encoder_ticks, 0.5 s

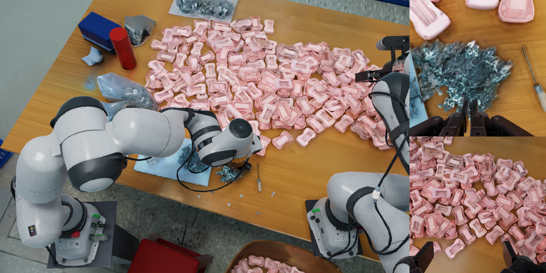R joints -5 -63 -6 -159 -1 123 -10, 348 -530 407, 47 1 -88, 1 -100 0, 90. L joints -74 28 1 -115 -2 143 -46, 183 -109 62, 0 -2 -100, -43 -90 2, 7. Camera -227 12 1225, 43 -1 -90, -3 -100 0
1990,1330,1980,241,2041,3446,1936,90,1208,2367,2061,743,2027,3678,1521,7

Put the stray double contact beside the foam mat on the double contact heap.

1990,1330,1980,241,2041,3446,1936,90,1212,2415,2060,795,2034,3661,1541,0
